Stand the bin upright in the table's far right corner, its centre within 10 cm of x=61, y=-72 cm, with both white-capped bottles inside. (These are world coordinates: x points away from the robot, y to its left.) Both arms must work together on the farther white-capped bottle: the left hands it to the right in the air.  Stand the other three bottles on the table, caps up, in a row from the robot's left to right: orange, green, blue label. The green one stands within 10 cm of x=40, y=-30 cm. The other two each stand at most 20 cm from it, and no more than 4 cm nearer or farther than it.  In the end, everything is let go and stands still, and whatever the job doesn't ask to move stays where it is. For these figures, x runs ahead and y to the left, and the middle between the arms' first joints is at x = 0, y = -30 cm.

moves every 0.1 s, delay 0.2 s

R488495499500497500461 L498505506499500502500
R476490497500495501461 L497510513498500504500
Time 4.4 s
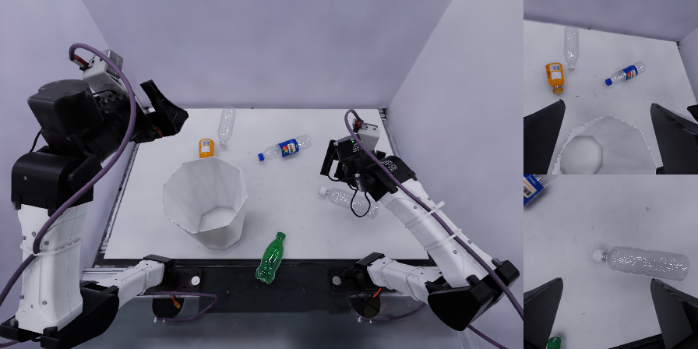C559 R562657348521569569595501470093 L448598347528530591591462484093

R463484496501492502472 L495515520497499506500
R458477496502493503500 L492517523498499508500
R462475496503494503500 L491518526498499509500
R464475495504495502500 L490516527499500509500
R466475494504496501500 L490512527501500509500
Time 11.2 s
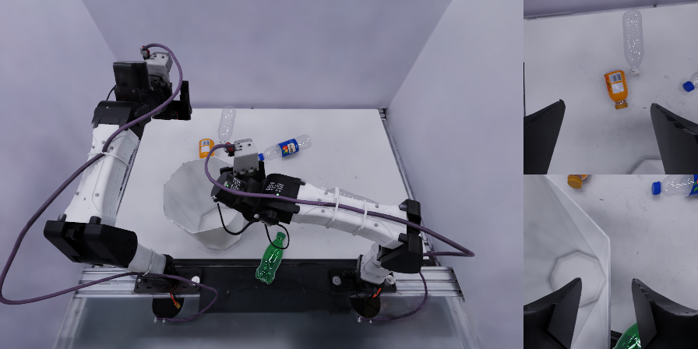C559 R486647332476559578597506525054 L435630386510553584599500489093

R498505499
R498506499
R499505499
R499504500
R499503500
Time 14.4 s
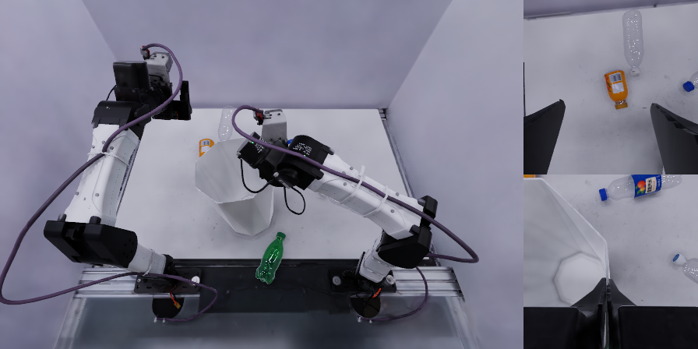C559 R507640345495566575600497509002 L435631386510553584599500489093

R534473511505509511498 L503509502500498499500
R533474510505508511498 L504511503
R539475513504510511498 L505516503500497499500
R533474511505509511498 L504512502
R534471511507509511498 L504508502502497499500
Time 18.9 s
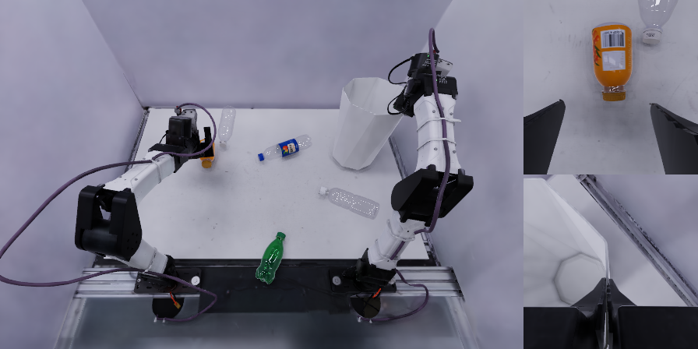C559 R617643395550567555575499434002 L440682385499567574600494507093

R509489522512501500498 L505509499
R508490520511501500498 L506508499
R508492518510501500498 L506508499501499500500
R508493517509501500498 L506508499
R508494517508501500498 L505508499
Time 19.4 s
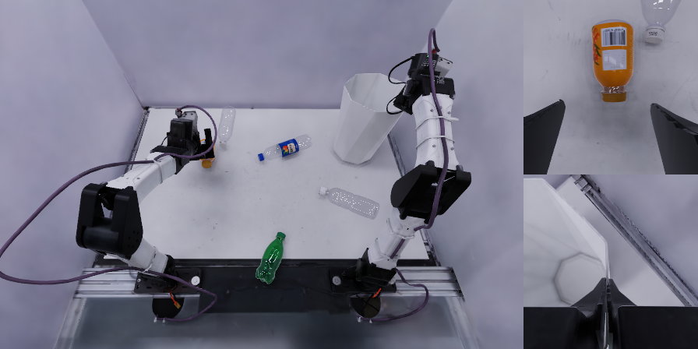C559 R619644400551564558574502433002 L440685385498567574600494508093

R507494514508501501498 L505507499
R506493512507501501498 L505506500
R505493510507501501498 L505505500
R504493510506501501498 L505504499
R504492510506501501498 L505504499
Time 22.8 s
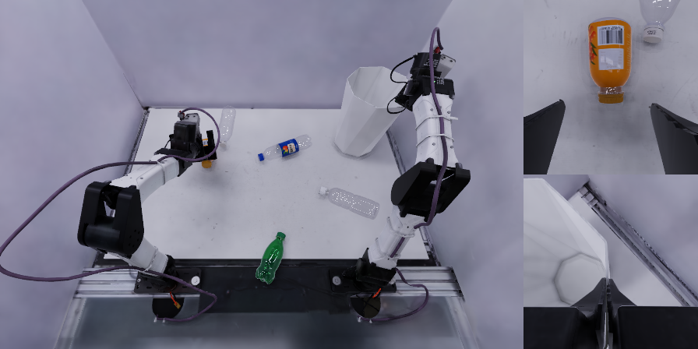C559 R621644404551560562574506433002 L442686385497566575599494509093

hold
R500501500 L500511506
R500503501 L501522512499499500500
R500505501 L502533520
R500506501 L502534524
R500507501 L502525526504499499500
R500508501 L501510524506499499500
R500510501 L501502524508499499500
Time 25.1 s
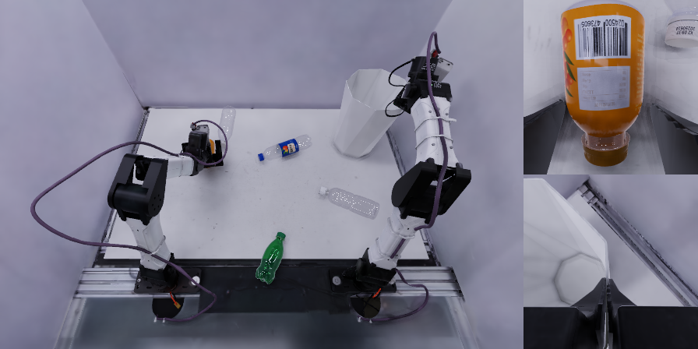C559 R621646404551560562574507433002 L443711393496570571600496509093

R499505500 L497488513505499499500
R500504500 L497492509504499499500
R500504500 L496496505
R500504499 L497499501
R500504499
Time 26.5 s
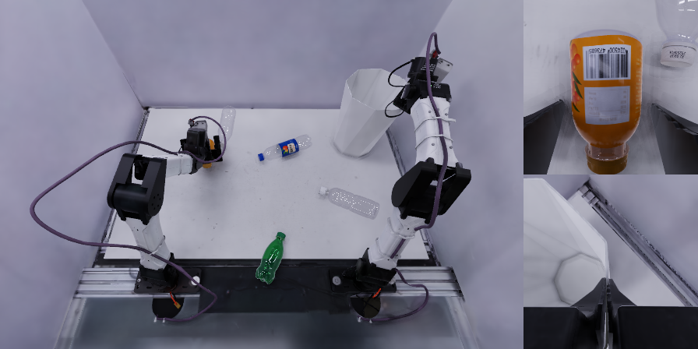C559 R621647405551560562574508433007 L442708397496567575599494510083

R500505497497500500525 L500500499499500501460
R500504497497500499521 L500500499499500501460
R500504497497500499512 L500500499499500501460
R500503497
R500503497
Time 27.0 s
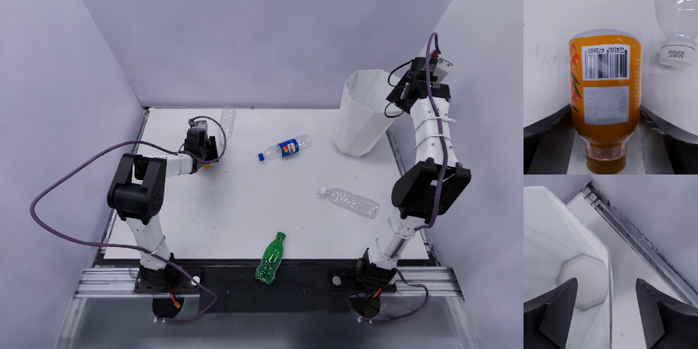C559 R621647405550559563574509433063 L442708397497567574599494510061

R501503497
R497491491
R493479485498499499500
R485469477497496498500 L501493499499500499490
R480458471497494496500 L501486498
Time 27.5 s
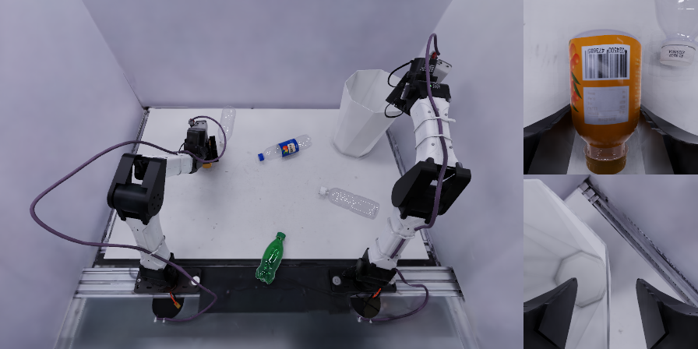C559 R620648403550562560573507432063 L442708397497567574599494510061

R475454467496492495500 L501479498498499497490
R478462474497493496500 L501480498
R475469474494489495500 L502472496497496493490
R472479472489485494500 L504467495494493488490
R468487472485481492500 L505468492491490483490
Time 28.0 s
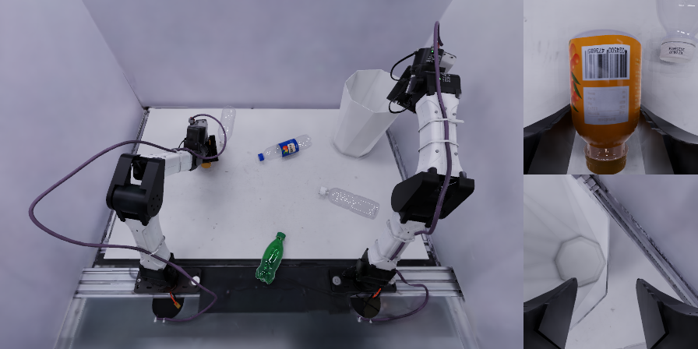C559 R614636395547563562578503437063 L442706396496571571599495510061

R464488474485477491500 L505471490489487481490
R465493477485476492500 L504480485487486480490
R467496479485475492500 L505488481484485481490
R468499481485475492500 L506491480484485481490
R467502483485475492500 L506491481483484481490
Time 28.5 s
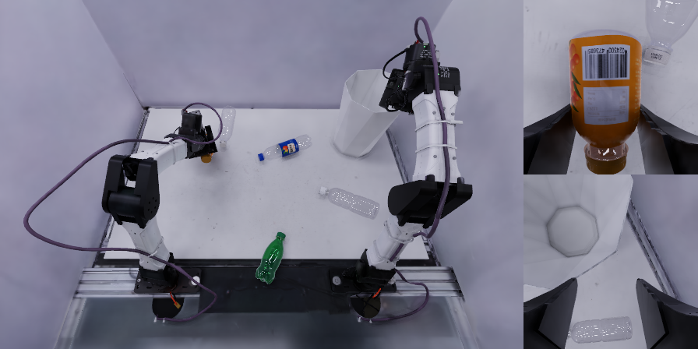C559 R603634388539571559589485458063 L444697394501579561595481523061

R466508484484475493500 L506492482483484481490
R466510485484476493500 L506494482482484482490
R467515486483477494500 L507498482481484482490
R468519486482477494500 L507502481479484482490
R468525487481478494500 L508502481478484483490
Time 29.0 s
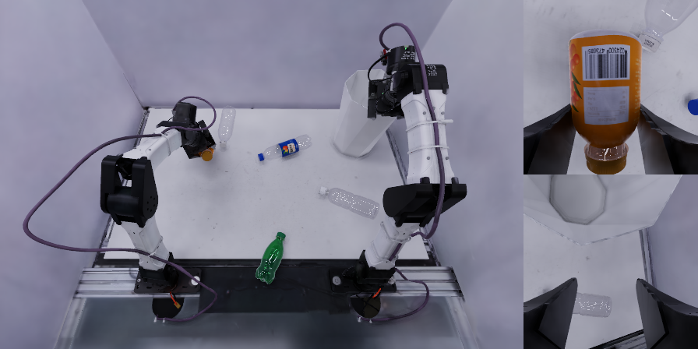C559 R593637383531578555595473484063 L446692391507586550587469539061

R469530488479478493500 L508500481477484483490
R469538488477479493500 L509498482477485483490
R469545486475480492500 L510498482477486483490
R471550484474481491500 L511500481477486482490
R472549483474482490500 L513501479476486482490
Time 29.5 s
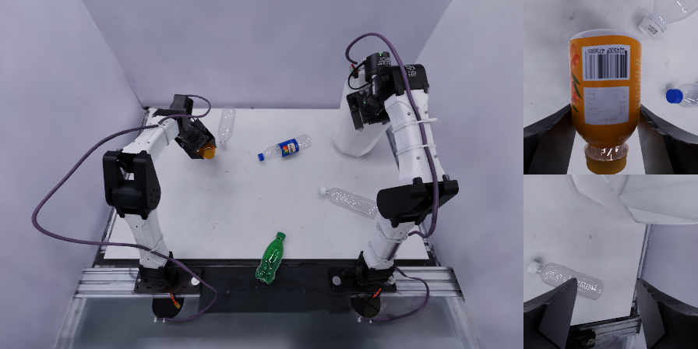C559 R580644377525586545592465516063 L449689388517593532572466561061

R474546483475482490500 L515501477476486482490
R476544483476482489500 L516500477476486482490
R478544481476482489500 L517499477476486482490
R479543479475482488500 L517498477476486482490
R479542479476482488500 L518497478475486483490
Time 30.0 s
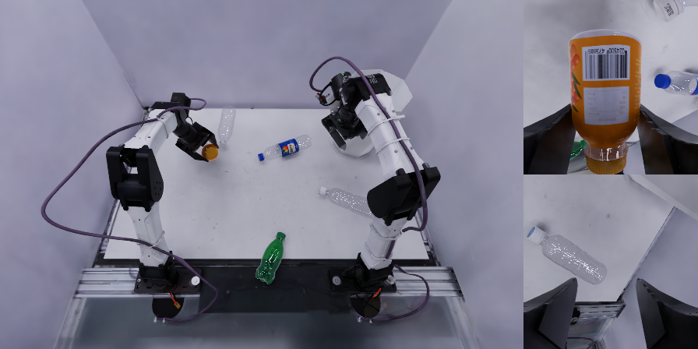C559 R569658371525593527582465545063 L453688383530594515557470576061

R479542478476481488500 L519497477475486483490
R480543477476481488500 L519496478475486483490
R481542477476481488500 L519496478475486483490
R482540478477482489500 L517497480475486484490
R485537478479483489500 L515499483477486485490
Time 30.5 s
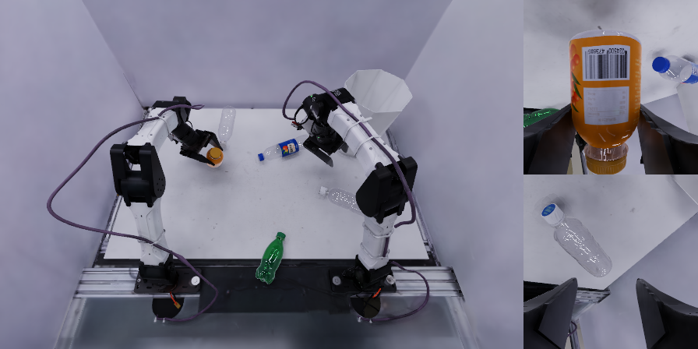C559 R559671365530594513566470569063 L458687378544590499542480588061

R489532480481485490500 L513499485479487487490
R495522484486490492500 L509499488483490490490
R497518487488491493500 L508505488484492491490
R498517487488493494500 L506511488485493492490
R498518487488492494500 L505513488485493493490
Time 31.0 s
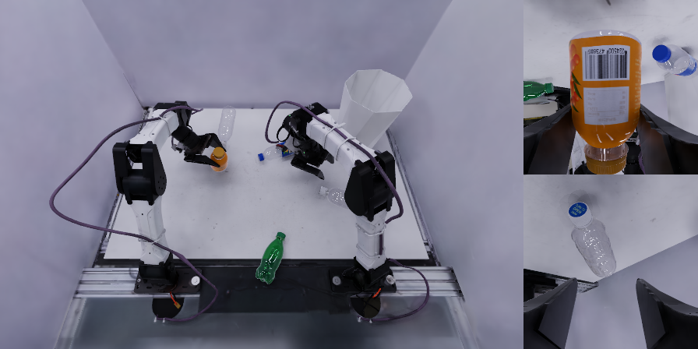C559 R554680360536593504552477582063 L462687376554584493532488594061

R497519487488493494500 L505514487486493493490
R497518487488493494500 L504513489487494494490
R497517488489494494500 L504512490488494494490
R497517488489494494500 L504512492489494494490
R498517487489494494500 L504512491489494494490
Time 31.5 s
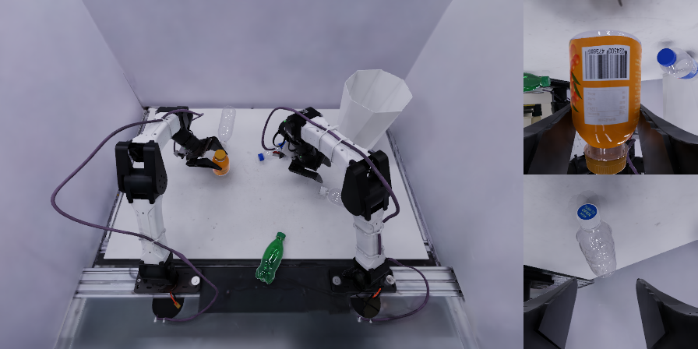C559 R552683358538593501547480586063 L463690375557581489528493596061

R499515488490495495500 L504510491489495494490
R501512489491496495500 L503508492490495495490
R502510491493497496500 L502506492491496496490
R502509491493498496500 L502505492492496496490
R502509491493498496500 L502504492492496496490
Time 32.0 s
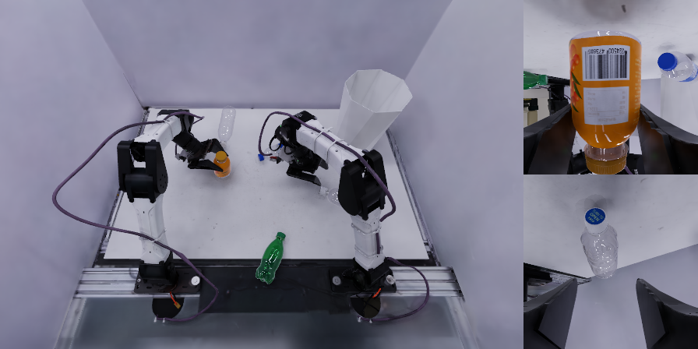C559 R551685357539592499543483588063 L464692375559580488526496596061

R502508492493498496500 L502504491492496496490
R502507492494498496500 L501503492492497497490
R502505493494498497500 L501502495494498498490
R503501494496499498500 L501501497496499499490
R502498497 L501499497
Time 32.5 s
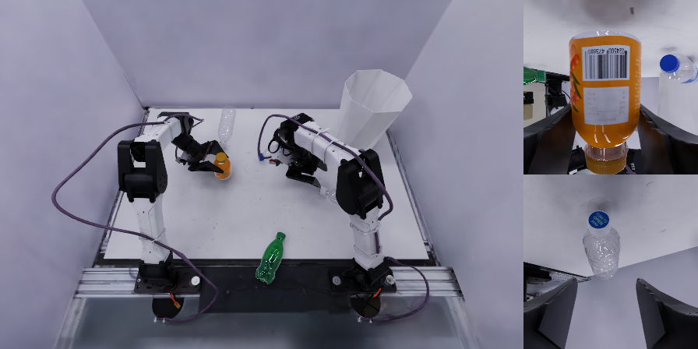C559 R551688356542591496541485590063 L464693373561578485523500597061

R502497498 L500498498
R501498499 L500498499
hold
hold
hold
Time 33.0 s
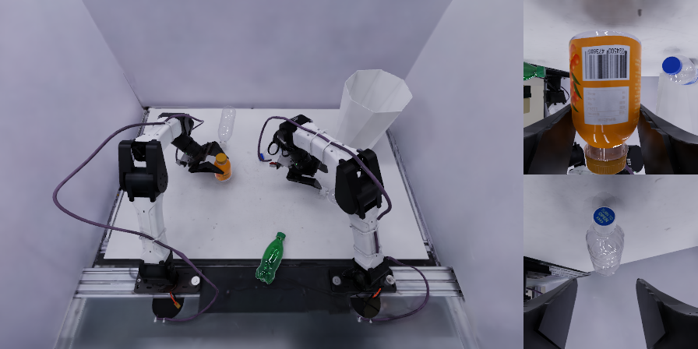C559 R551688355543590494540487591063 L464693372562577483523503597061

hold
hold
hold
hold
hold
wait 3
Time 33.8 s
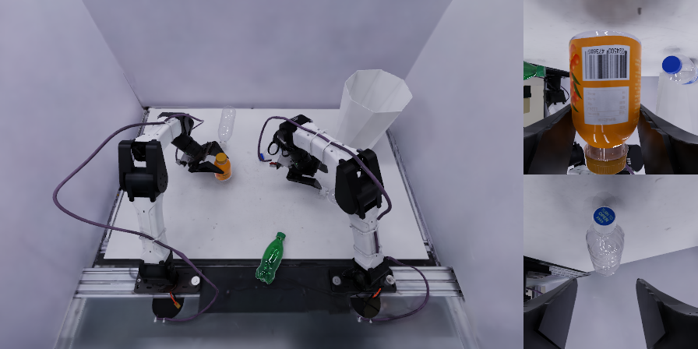C559 R551688355543590494540487591063 L464693373562577484523503597061

hold
R503510501 L500503500
R506521501 L500506500
R510533501 L500509500
R510534505503501502500 L500510500
R510531509505501503500 L499512500
R506522511506501503500 L500512499
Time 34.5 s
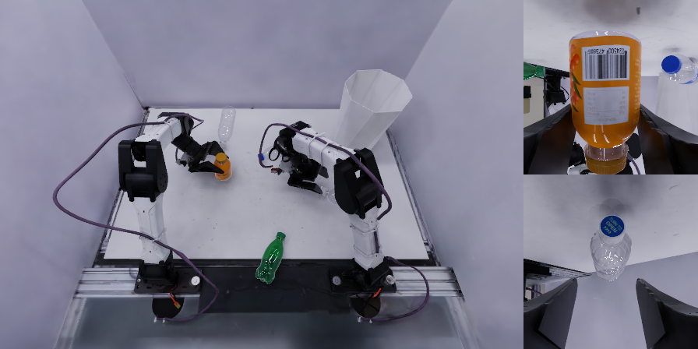C559 R554696352545589490540490591063 L464693373562577484523502597061

R505518511506500503500 L500513498
R503515509505500502500 L499514497
R505514508504500502500 L499514496
R506511507504500501500 L500514496
R506510507504500501500 L500514496
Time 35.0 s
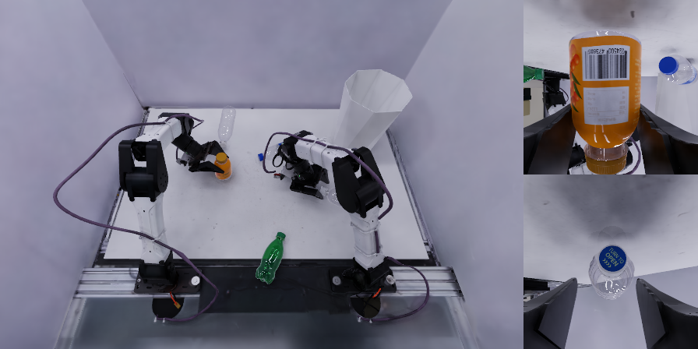C559 R556704352543590491541489591063 L464694374562577485523501597061

R505509506503500501500 L500514496
R505508506503500501500 L499515496
R505508507503500501500 L499516496
R505507506 L500515496
R505504506 L500513496
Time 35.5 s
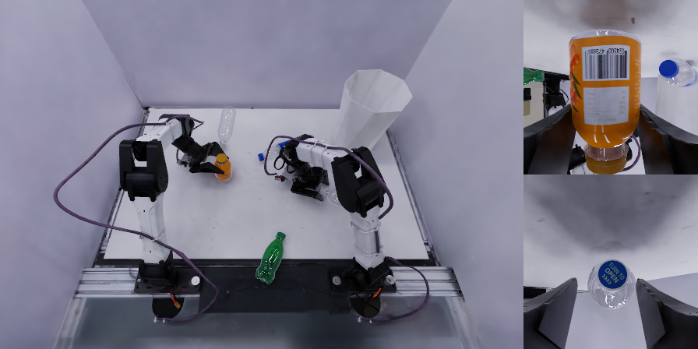C559 R557708352542590492540489591063 L464696374562577485523501597061

R504502505 L500511496
R503501505 L499510496
R503501505 L499510496
R503500505 L500510496
R503500504 L500508496
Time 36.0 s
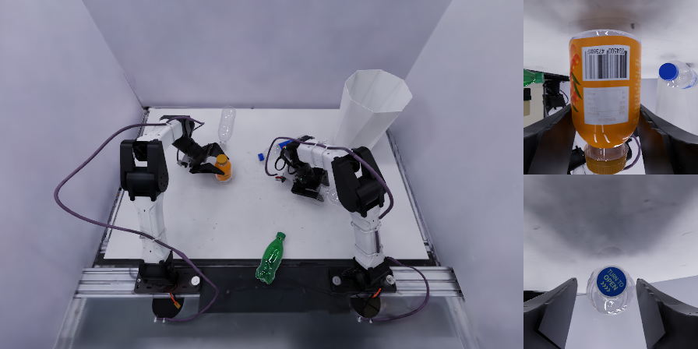C559 R557709353542591493540489591063 L464697374562577485523501597061

R503500503 L500506498
R502499502 L500502499
hold
hold
hold
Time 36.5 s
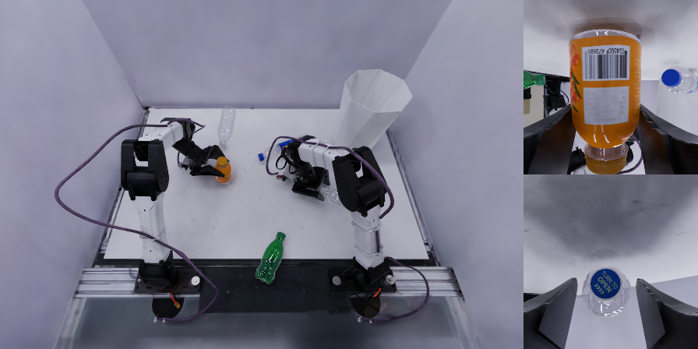C559 R558709354542591494541487590063 L464699373562577484523502597061

hold
R500499499500501500460 L500500500500500500534
R500499499500501500460 L500500500500500500534
R500499499500501500460 L500500500500500500532
R499499499500500500471
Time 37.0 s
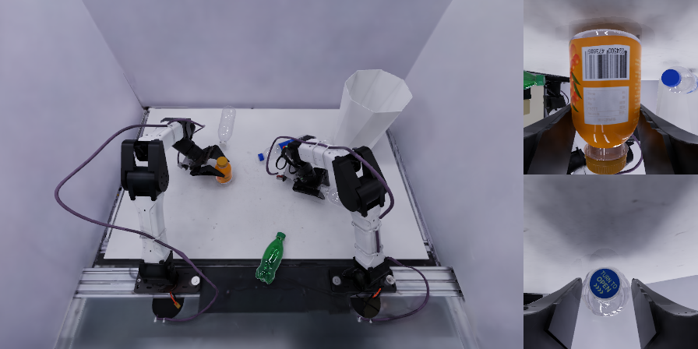C559 R558709354542591494541487590029 L464699373562577484523502597090

R500499500500500500471
R500499500500500500471
hold
L492489503501501501500
L484478507502501501500
R499485502502500500490 L475468511508506504500
R499471504504500500490 L469462514513510507500
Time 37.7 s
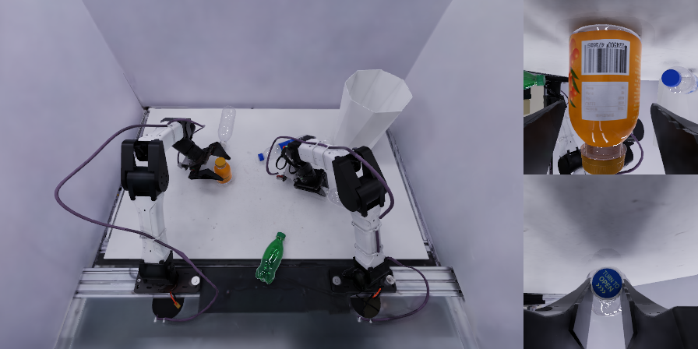C559 R558709354542591494541487590029 L464698373562577483523503597093

R499458509508500501490 L473472509514513508500
R498448516512500502490 L481484503512514509500
R498445519515500502490 L488494498510514509500
R499459515511500501490 L492497499508511507500
R501462514512501500490 L494497503510511507500
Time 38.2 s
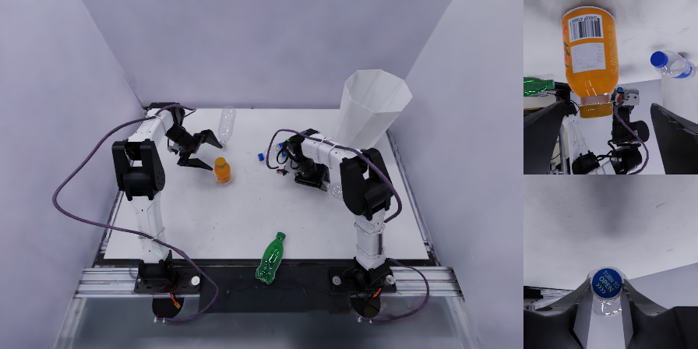C559 R557697357540592503541480589029 L456689378554583490533490594093

R502463515513501500490 L496497506512512507500
R502457519516501501490 L497497509514513508500
R502449522520502502490 L499497512516514509500
R503445523522502503490 L501498515518515509500
R503449521521502502490 L502497516519515509500
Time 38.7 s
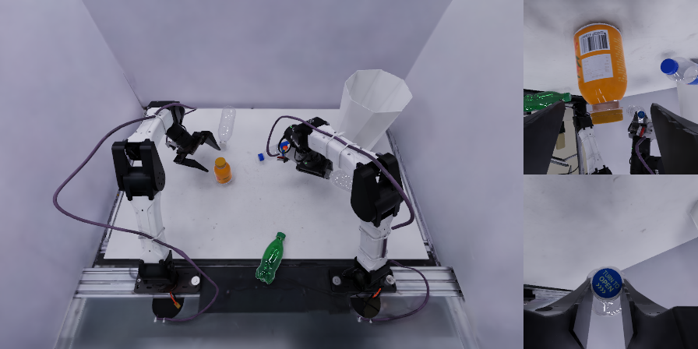C559 R557683362538591516541468585029 L453690378547588491544486589093

R504451519521503502490 L502497518520515509500
R504452520521503502490 L501495520520515510500
R503452520521503502490 L501494520520514509500
R504449521522503503490 L501492521520514509500
R504447521523502503490 L501490523521514509500
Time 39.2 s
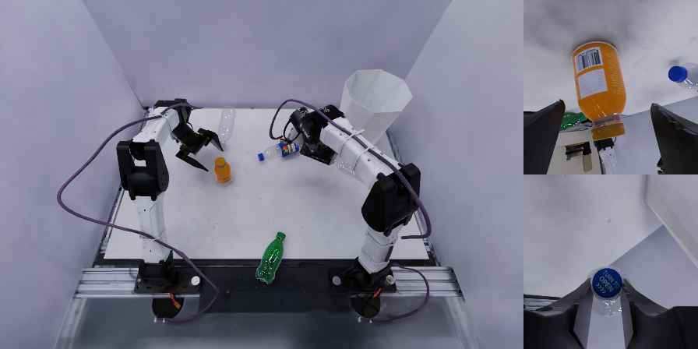C559 R559666368536587535543451576029 L454694380537593496559480578093

R504446521523502503490 L501489524521514509500
R504444523524501503490 L502487525522514509500
R503442524524501503490 L502485526522514509500
R503442525524501503490 L502483527522514510500
R502455521520501502490 L501482523519511507500
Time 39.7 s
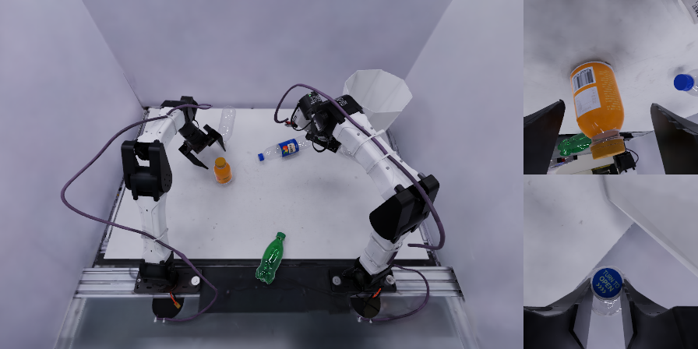C559 R560650372534578552546438564029 L454696385529596505571476566093

R502454520520500502490 L501480524519511507500
R502452520520500502490 L501478526520512507500
R502444522523500502490 L502477529522513508500
R502450520521500502490 L503476527520511507500
R503449520521500502490 L504475529520511507500
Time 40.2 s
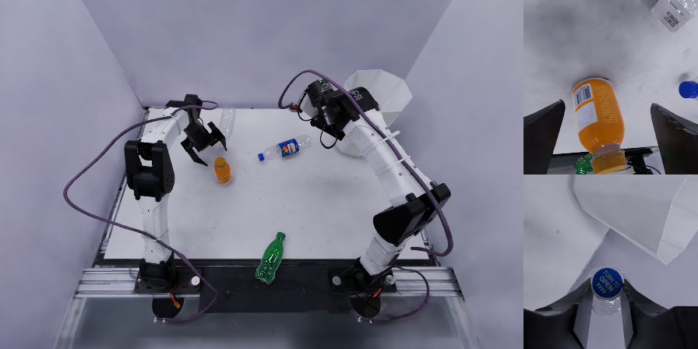C559 R562636376533569564546429553029 L454698388522597512580475554093

R503447520521500502490 L503473531521512507500
R503440522524500502490 L502472535522513508500
R502450520521500502490 L503474531520511506500
R502452524521501504490 L503476533520512507500
R502450527522502506490 L503478534520514508500
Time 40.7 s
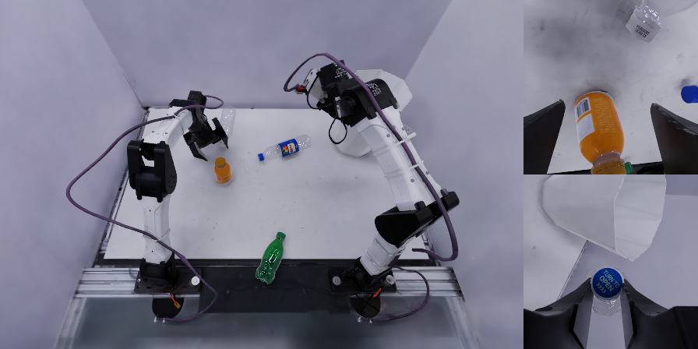C559 R564621380532557576546421540029 L454696394517596522588475541093

R502447530524502507490 L503478535521514508500
R500455541525502510490 L505479540522516510500
R497469552523502512490 L505483541523517511500
R495481551518501511490 L505483537520514510500
R492486557518500514490 L505484538520514510500
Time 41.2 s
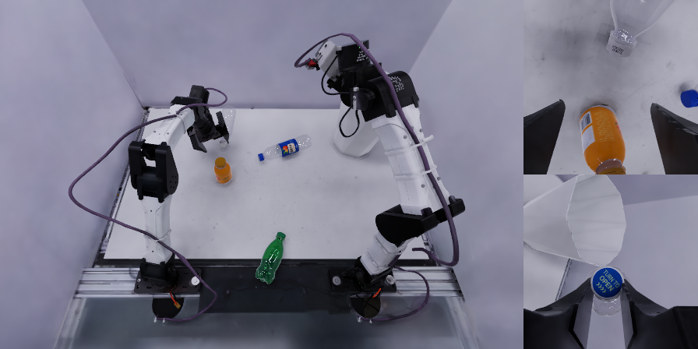C559 R567605385531542585553418521029 L454693400514593533594478525093

R490490556518498517490 L505484538520514510500
R489489555519498518490 L505484539520513510500
R490492552518497518490 L505484536519512509500
R489493547516497517490 L506483534518510508500
R489494542515496515490 L506482531516509506500
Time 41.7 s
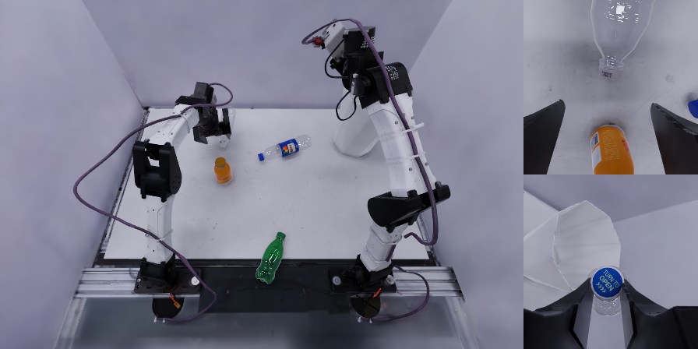C559 R569605400529535589563423510029 L455693407511590543598484508093

R489493537514497514490 L506482529515507505500
R489494533513497512490 L506482527514506504500
R489495531511497511490 L506483525513505504500
R490496531511497510490 L506483523513505504500
R491495530510497510490 L507484523512505503500
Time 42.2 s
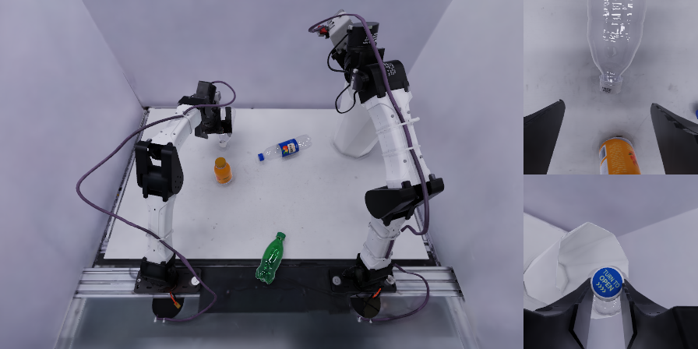C559 R569606407525532591570429506029 L456692411510587548599489500093

R492495528510498509490 L507484523512505503500
R491494527510498509490 L506484522512504503500
R491494523510498507490 L506484521511503502500
R491493521509498506490 L506484520511503501500
R491491519509498506490 L506484518510502501500
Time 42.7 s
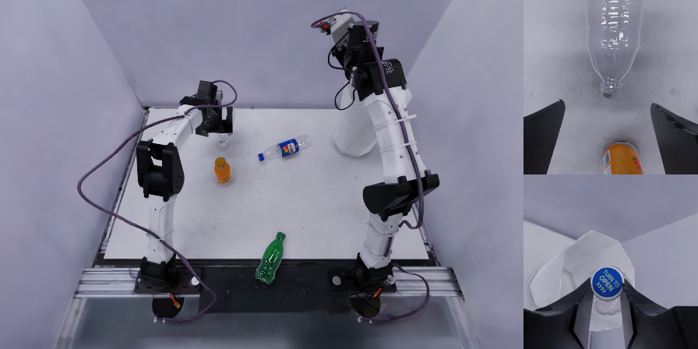C559 R569607411524532592573432505029 L456692413509586550600492496093

R492493518508498505490 L506484518510502501500
R492493518508498505490 L506485517509502501500
R492494518508498505490 L505486515508502500500
R493494516508498505490 L504488512506501500500
R495493512507499504490 L501494507504500500500
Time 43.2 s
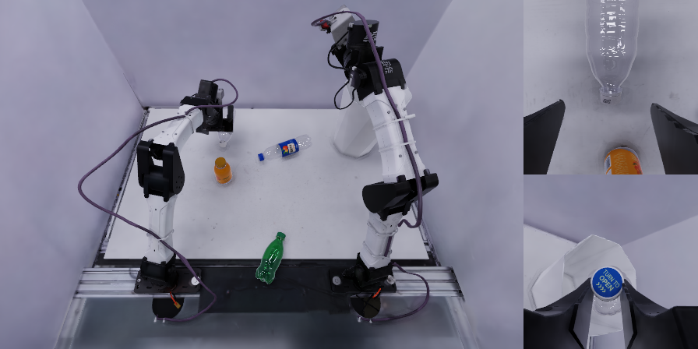C559 R568607412522530593575434504029 L457690416509583555600493494093

R497491507505499502490 L500498503
R499494503503500501490 L499502500
R500498501 L499503498
L500503497
L500503497
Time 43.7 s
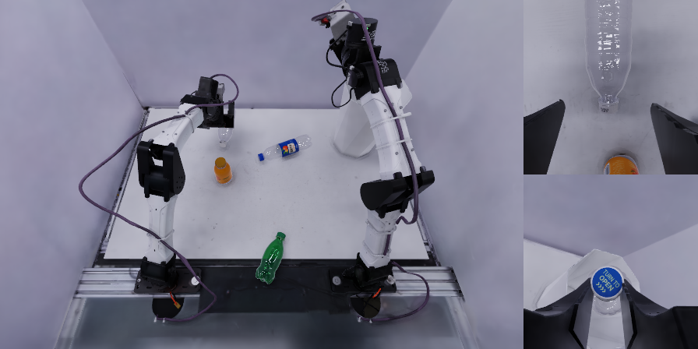C559 R567605416521525595577436500029 L457687418510581559600493493093

R500502498 L500503498
R500502498 L500503498
R500502498 L500503498
R500502499 L500503498
R500502499 L500503498
R500502498 L500503498
R500502498 L500503498
R507510503498502503490 L500503498
R514519508497504506490 L500503498
R522529513496507509490 L500502498
R527539518495509512490
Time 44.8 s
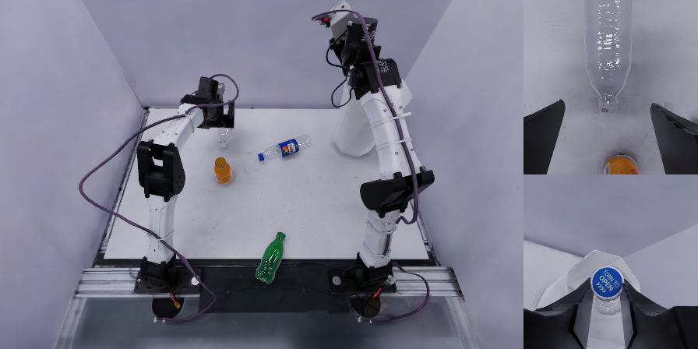C559 R568605416521525594578437499029 L457688418509581558600493493093

R523541519495508512490
R521545520495508513490
R520545519495508514490
R518539517497507513490
R520539516497508514490 L500505502
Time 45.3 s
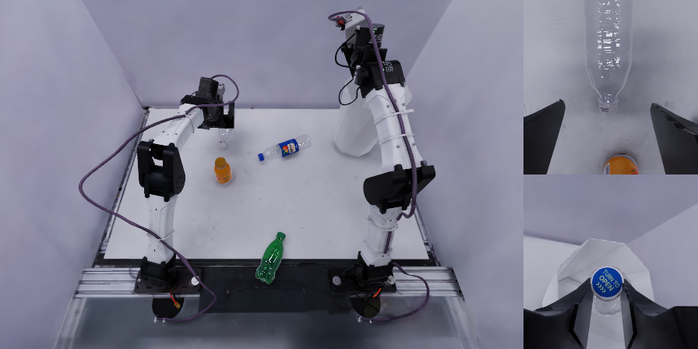C559 R579617421528534590585448493029 L457688418509581558600493493093

R521541516497508514490 L500509505
R519537515498508513490 L501511506
R520541516498508513490 L501516510
R520543516498509513490 L502515515501501499500
R518539516499508513490 L503511518503501499500
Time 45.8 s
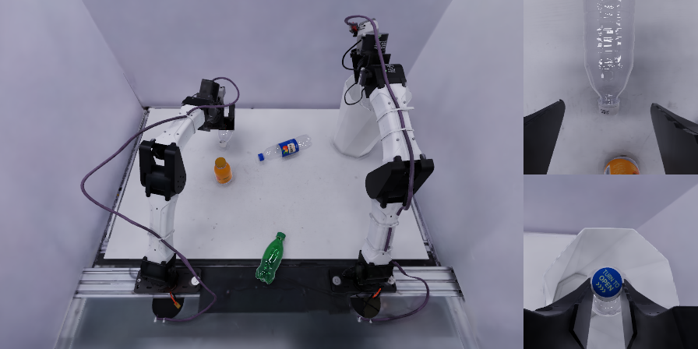C559 R588630425533542585590460485029 L457693417509583555600494493093

R520539517500508513490 L503509521504501499500
R522540517501508513490 L502506523506501499500
R520536516501508512490 L502501523507501499500
R521536517502508511490 L502500524507501499500
R519535517502508511490 L502500523507501499500
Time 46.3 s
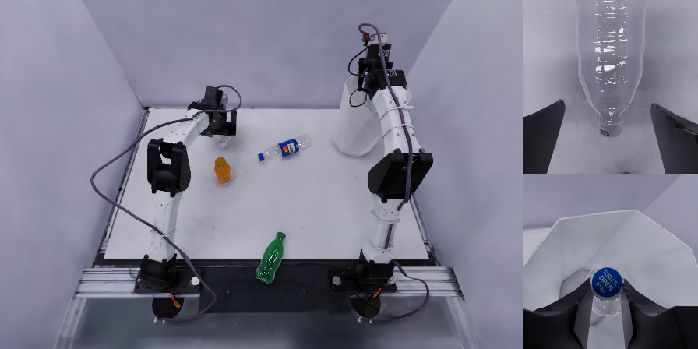C559 R596643428535549580593471477029 L458703420508585552600495493093

R516530516503507510490 L502499522507501499500
R515526513503506509490 L501499519506501499500
R513522512503505507490 L501497518506501499500
R511519510502504506490 L500495519507501499500
R509517510502503505490 L501493518507501499500
